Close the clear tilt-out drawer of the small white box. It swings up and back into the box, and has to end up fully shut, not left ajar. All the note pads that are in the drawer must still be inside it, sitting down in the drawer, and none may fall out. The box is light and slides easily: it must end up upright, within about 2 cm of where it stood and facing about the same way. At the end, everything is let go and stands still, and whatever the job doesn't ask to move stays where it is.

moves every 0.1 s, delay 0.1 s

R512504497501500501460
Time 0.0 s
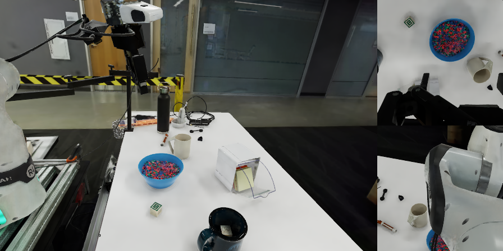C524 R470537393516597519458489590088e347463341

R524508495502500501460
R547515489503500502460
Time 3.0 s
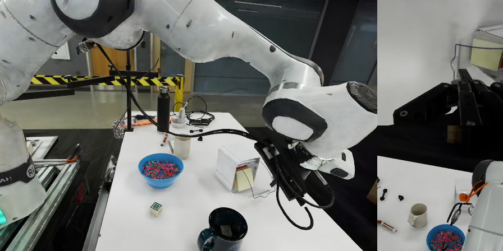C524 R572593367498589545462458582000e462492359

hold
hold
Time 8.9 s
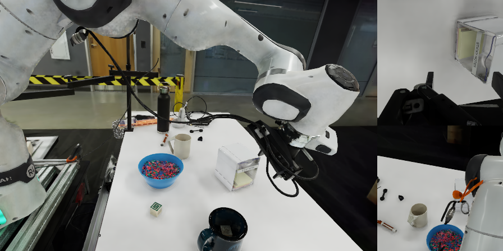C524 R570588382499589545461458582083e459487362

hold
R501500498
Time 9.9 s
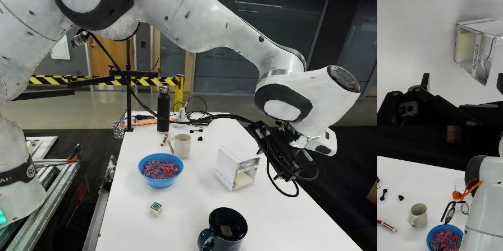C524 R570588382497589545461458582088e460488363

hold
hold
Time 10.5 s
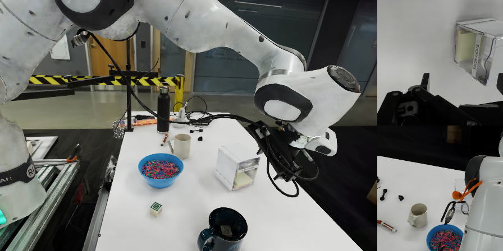C524 R570588382497589545461458582088e460488363

hold
hold
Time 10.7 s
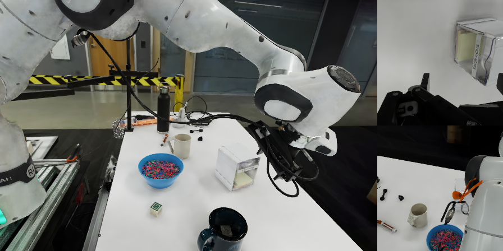C524 R570588382497589545461458582088e460488363

hold
hold
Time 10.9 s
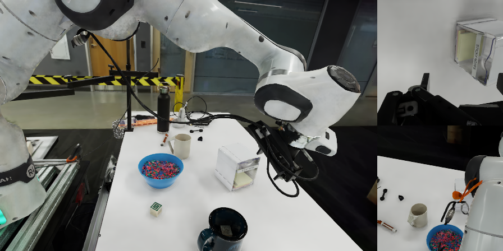C524 R570588382497589545461458582088e460488363

done
